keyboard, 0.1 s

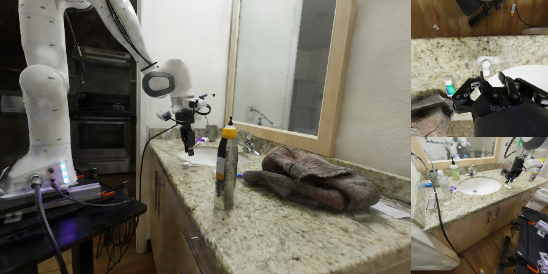R -55 186 787, 15 99 7, -33 -1 95, 50. Camera 242, 1 15 99, 100 -5 0

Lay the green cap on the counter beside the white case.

> d4 r1 w15 e1 x1
